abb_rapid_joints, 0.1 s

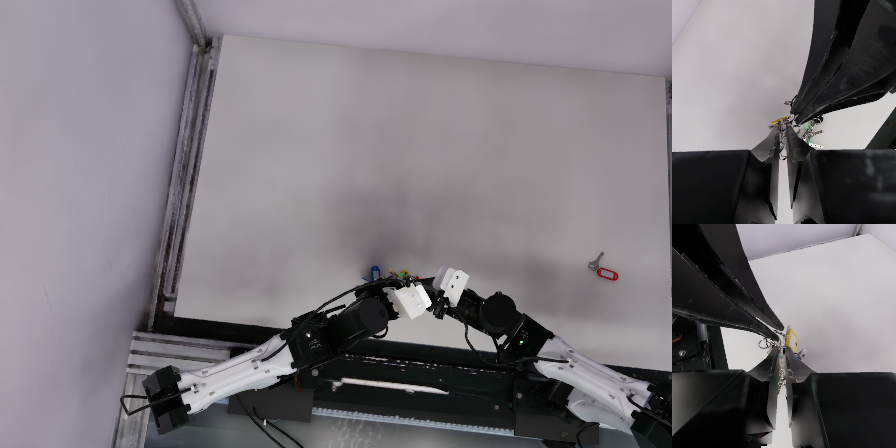R joints 58 73 35 30 -9 -2, 187 52 203, 36 92 -14, 93 -36 1, 1. L joints -62 49 42 -23 -17 11, 186 85 211, 65 -60 -47, -75 -58 -31, 3. Camera 11 173 1369, 23 3 -97, 11 -99 0
T_ROB_R: MoveAbsJ [58.5,72.7,34.6,29.7,-9.3,-1.6], vmax, fine, tool0;
T_ROB_R: g_MoveTo 1.3;
T_ROB_L: MoveAbsJ [-61.9,49.1,42.3,-23.1,-17.4,11.2], vmax, fine, tool0;
T_ROB_L: g_MoveTo 3.4;

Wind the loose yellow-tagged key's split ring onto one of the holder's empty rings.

T_ROB_R: MoveAbsJ [57.3,72.9,34.6,29.9,-11.5,-0.8], vmax, fine, tool0;
T_ROB_R: g_MoveTo 0.0;
T_ROB_L: MoveAbsJ [-61.0,47.9,43.0,-23.4,-18.0,14.6], vmax, fine, tool0;
T_ROB_L: g_MoveTo 0.0;
